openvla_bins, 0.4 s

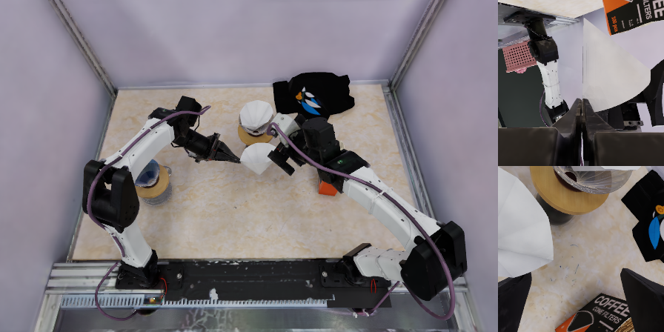R 117 -57 886, -47 -32 82, 59 -81 3, 91. L -39 -17 873, 81 42 41, 36 -90 22, 0. Camera 955, -4 -49 -87

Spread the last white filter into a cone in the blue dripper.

128 128 128 128 129 128 254 129 129 128 127 129 129 0
